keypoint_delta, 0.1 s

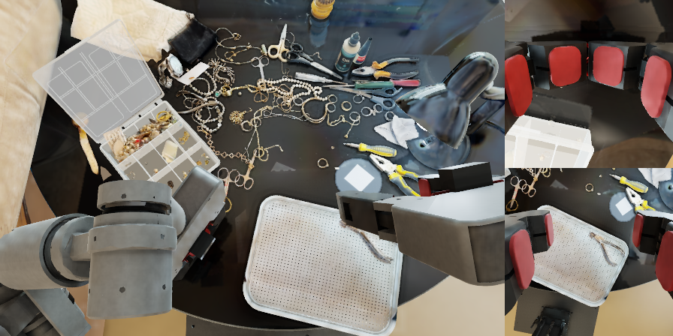R 218 507 115, -7 95 30, 98 1 19, 106. L -91 759 70, 1 100 0, -59 1 -81, 1. Camera 753, 3 95 30, 100 -3 0

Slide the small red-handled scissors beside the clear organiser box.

R500500500 L500500500509500501492500499
